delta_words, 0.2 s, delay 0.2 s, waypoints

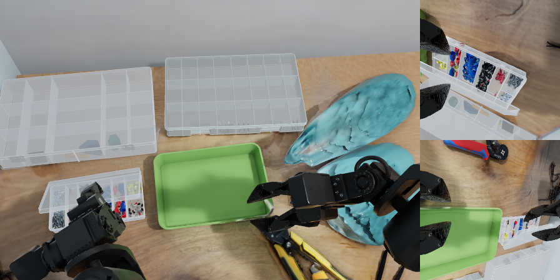R 84 770 293, -68 73 11, -13 -26 96, 31. L -206 798 318, -10 83 55, -53 -51 68, 47. Camera 874, 0 86 51, 100 0 0

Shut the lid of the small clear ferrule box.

R right 0 tipaway 0 open 1 L right 3 down 43 near 17 tipnear 5 tipright 1 close 1
